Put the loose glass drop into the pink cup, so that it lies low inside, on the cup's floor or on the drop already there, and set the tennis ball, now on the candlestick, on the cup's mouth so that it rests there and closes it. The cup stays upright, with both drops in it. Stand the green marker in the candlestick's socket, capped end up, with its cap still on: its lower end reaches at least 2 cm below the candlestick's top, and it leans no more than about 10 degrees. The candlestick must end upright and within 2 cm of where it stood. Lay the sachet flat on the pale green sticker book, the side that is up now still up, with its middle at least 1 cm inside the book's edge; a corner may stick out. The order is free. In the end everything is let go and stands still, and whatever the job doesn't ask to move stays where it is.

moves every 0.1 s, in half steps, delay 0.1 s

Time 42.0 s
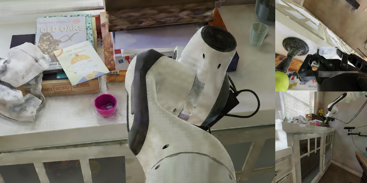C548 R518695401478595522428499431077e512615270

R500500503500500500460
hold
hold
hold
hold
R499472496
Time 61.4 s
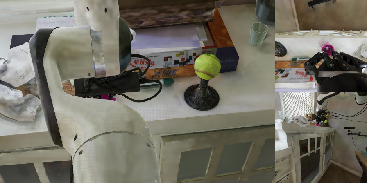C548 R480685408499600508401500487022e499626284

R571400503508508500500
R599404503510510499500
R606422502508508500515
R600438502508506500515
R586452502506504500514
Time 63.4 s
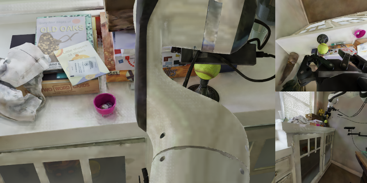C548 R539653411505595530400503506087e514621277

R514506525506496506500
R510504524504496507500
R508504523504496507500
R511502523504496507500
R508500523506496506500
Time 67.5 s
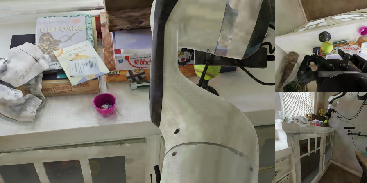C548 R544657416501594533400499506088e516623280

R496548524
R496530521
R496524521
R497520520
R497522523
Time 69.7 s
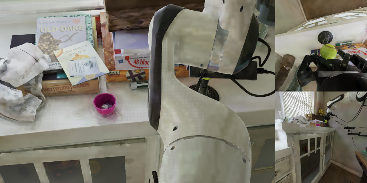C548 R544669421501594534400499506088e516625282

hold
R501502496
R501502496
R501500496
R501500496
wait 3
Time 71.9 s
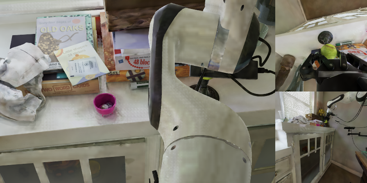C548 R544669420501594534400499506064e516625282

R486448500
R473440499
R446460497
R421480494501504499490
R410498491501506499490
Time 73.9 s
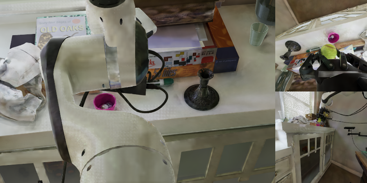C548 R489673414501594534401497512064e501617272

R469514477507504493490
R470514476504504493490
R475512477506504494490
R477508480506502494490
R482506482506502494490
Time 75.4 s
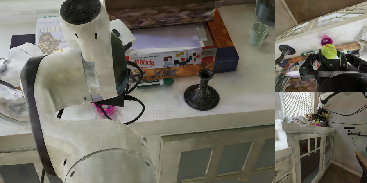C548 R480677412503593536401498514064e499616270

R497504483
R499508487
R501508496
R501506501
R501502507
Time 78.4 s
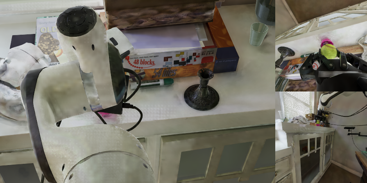C548 R480682411505593536401500514064e499616270

R500516492
R500510492
R501508490
R501506490
R501506490500502500518
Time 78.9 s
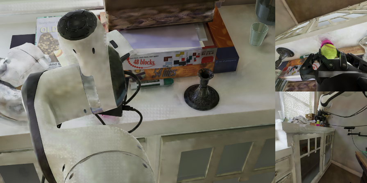C548 R480684411505593537401500514064e499616270

R501502490500500500518
R503498492500500500518
R503496492500500500512
R503496492
R503496494
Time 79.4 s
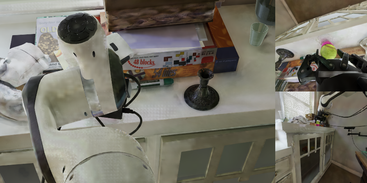C548 R480685411505593537401500514082e499615269

R500500497
R500502500
hold
hold
hold
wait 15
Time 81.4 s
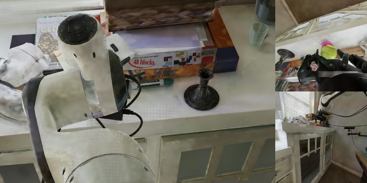C548 R480684410505593537401500514082e499615268

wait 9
R501480493501514507500
R500462486506526514500
R509448483507536521500
R516440479508540525500
R528444483508542528500
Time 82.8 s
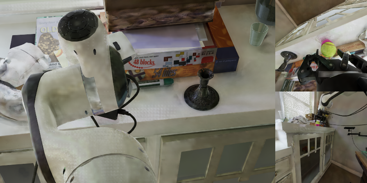C548 R481680411505592539404493527082e500614268

R537452489506542531500
R541468496506542534500
R545478503506540534500
R545486511507540535500
R545490514506540537500
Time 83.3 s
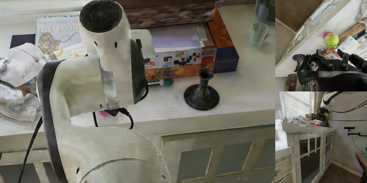C548 R490673413502590543418477552082e502613265

R542494517506540537486
R542498520506542537486
R541504527506542537473
R540508531506540537486
R540512534506540537474
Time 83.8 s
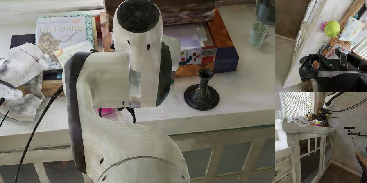C548 R500672417497588547441461570060e504613266

R540512537504540538486
R525508528503528528488
R521508527503526525486
R517508525503524525486
R516510524504524527487
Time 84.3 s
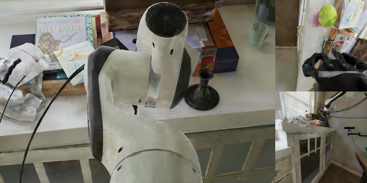C548 R508675422494587550465452580033e506615270

R511506520504516521500
R508508517503514520500
R503508514501514518500
R501510513501514518500
R500510514503514517500
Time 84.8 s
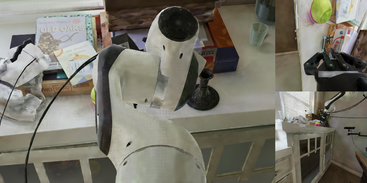C548 R511677424491586551479448583026e506617272

R501510513503514517500
R503512514503514517500
R501506510503510514500
R500502506503506511500
R499498504503502508500
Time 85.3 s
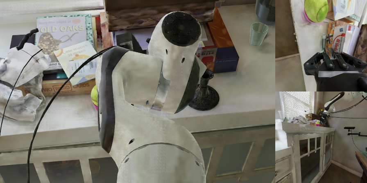C548 R512680426491585552488447584026e506618274

R497496503503500508500
R496494501503500508500
R496494501503500508500
R497496500
hold
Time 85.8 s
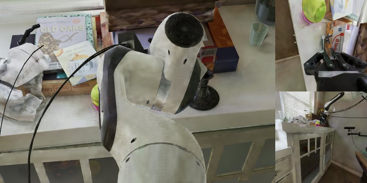C548 R511680427489584553491446584026e507618274

hold
hold
hold
hold
hold
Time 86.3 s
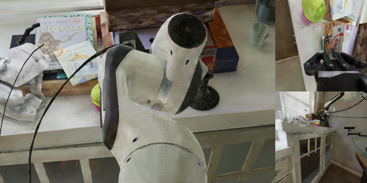C548 R511679427487584553491446583026e507618274

R499520504
R497536508
R497548511
R497552511500498500500
R499546510
R499536507
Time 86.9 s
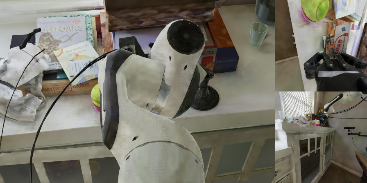C548 R511685428487584553490445583026e507619276

R499528504
R497524503
R497522503
R497524503
R497522503
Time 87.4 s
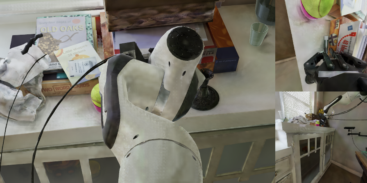C548 R511689430487584553490445583026e507621278

R497518500
R497512500
R497508497
R497506497
R497506497
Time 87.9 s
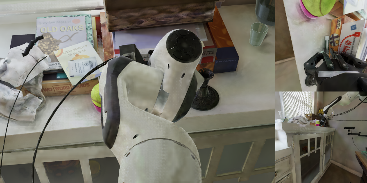C548 R511691430487584553490445583026e507622279

R497504497
R500504497
R500502497
R500502497
R500504497
R500502497
R500502497
R500502497
R500502497
R500502497
R500502497
R500502497
R500502497
R500502497
R500502497
R500502497
R500502497
R500502497
R500502497
R500502497
R500502497499500499474
R500502497499500499474
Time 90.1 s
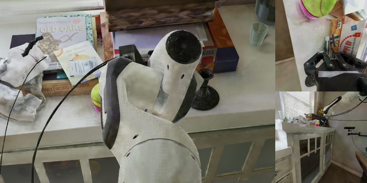C548 R511691430487583553490445583025e507622279

R500502497499500499475
R500498500500500500484
R500498500500500500484
R500498500500500500484
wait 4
R504470490
R507444479
R523414469501498493490
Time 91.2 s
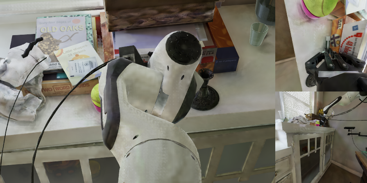C548 R511691429487584553490446583016e507621278

R537392463506496486490
R541400468510494470490
R541418473513492459490
R534438480513490451490
R528448492516490448490
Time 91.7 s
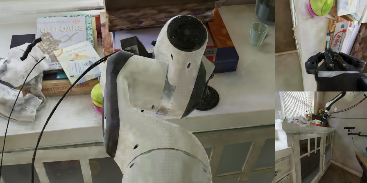C548 R517676424496583555478445581016e507616270

R527450499516492448490
R528446503514492449490
R531442503514492449490
R534438503513492448490
R534438503511492449490
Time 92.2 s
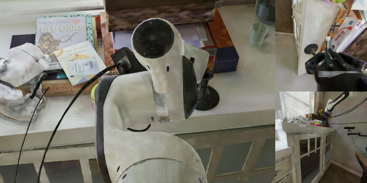C548 R524669422520577560453453575016e506613266

R531440503510492448490
R531440506509494449490
R530440507507494448490
R531442509504496448490
R533440507502496448490
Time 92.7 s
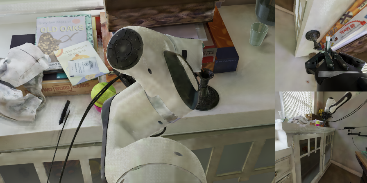C548 R530663421539567563437469571016e505612263

R534440509500498446490
R537436511500500446490
R535438516501502451490
R528442520501502456490
R523448523503502463490
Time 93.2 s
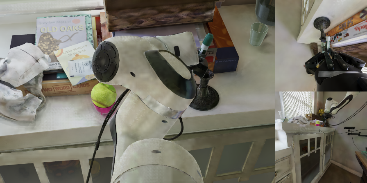C548 R539657420559552562429498570016e504612263

R514456525504502470490
R511466528504502473490
R508476531504502473490
R507482533503502472490
R506486534503502472490
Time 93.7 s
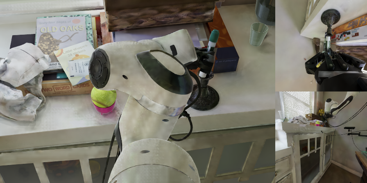C548 R543654419567545560429511570016e504612263

R501484533504502476490
R499478533507502482490
R494472531510502487490
R491468531511500492490
R491468531511500492490
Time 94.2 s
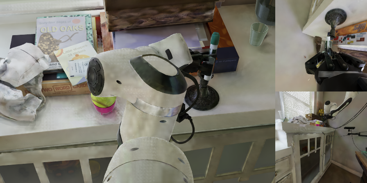C548 R545657419572539558432521570016e503613265

R491468531510500493490
R493474527508500494490
R494484523506500497490
R499492513
R501498504
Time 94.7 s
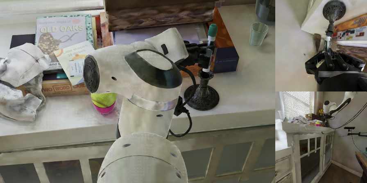C548 R544653423572535559432520571016e501614267

hold
R501500496
R500500494
R500500494
R500500494
R500500494
R500500494
R500500494
R500500494
R500500494
R499502496
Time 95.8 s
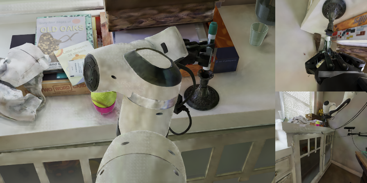C548 R544653424573534559433520571016e501614268

R499502496
R499504496
R499506496
R499504496
hold
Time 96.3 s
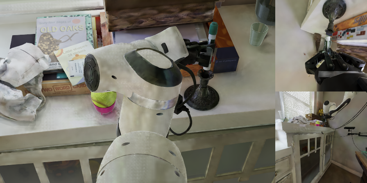C548 R545653423573534559433520571016e501614268

hold
hold
hold
hold
hold
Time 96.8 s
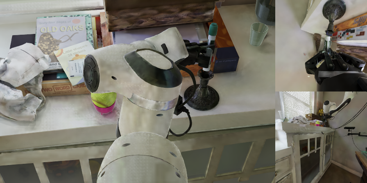C548 R544653423573535559432520571016e501614267

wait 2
R500512503497498497490
R500524503497498494490
R500528503497498494490
R500530506
R500526508
R500524511
R501520516
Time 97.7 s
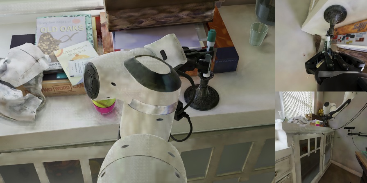C548 R544657422573535559432524570016e501614267

R500520520
R501518524
R503516525
R504520524
R503522523
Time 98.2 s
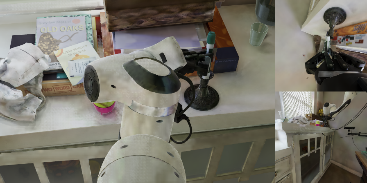C548 R544658422573535559432524570016e501614268

R503524520507500501490
R503526517508500500490
R501526513516500499490
R500526508520500497490
R499528501525500497490
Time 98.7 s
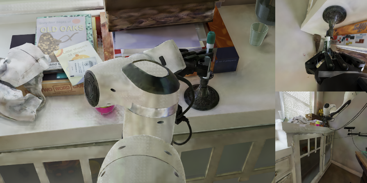C548 R544659422573531561432521571016e501614268

R497530494528500497490
R497532489531500497490
R496526484531502497490
R499512487523502497490
R497506486523502497490
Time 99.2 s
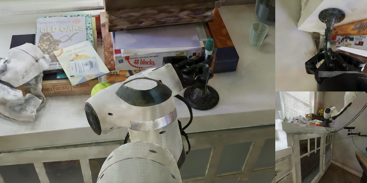C548 R544663422573517566432511573016e500614268

R497506483527502496490
R499504484523502497490
R499500487516502499490
R500494492508502500490
R500492494
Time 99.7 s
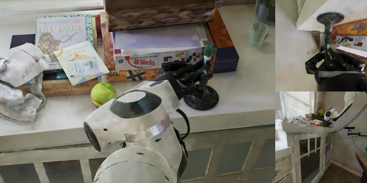C548 R543664420573509567432504573016e500614267

R501494496
R501494496
R501494496
R501496496
R501496499
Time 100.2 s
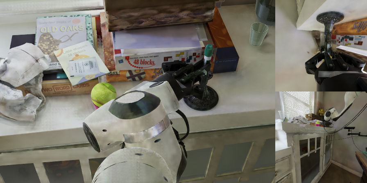C548 R543664420574508567433502574016e499614267

hold
hold
hold
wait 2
R500500500500500500524
R500500500500500500524
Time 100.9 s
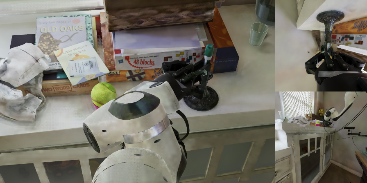C548 R543663419574507567433502574016e499614267

R500500500500500500524
R500502500500500500515
hold
hold
hold
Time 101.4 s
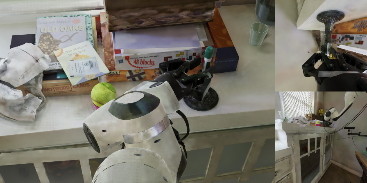C548 R543663419574507567433502574040e499614266

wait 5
R479498482499500501500
R456496462497500503500
R456496462
R449474452486500514500
R452454446476502524500
R463424452466502534500
R468402462465498538500
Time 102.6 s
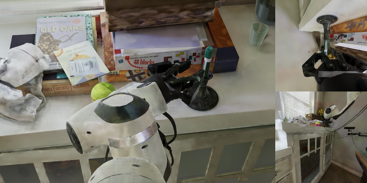C548 R536660413574515565434502575040e501611260

R477424480473496530500
R486452497486494517500
R489490508492496508500
R487514516492496506500
R489518517493498504500
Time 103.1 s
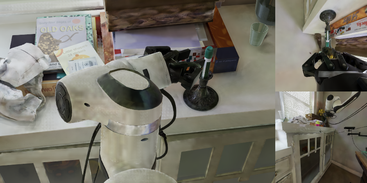C548 R534647407571531563434501575040e505607251

R489516517493498504500
R493508516496498504500
R496500516
R501494513
R504494507
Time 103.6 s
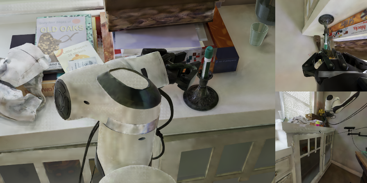C548 R532650408570535563433502574040e505608252

R504496504
hold
hold
hold
hold
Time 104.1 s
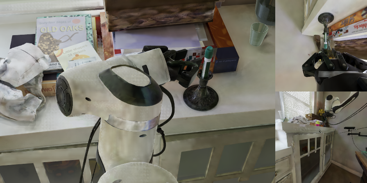C548 R532649409570534563433502574040e504608253

hold
hold
hold
hold
hold
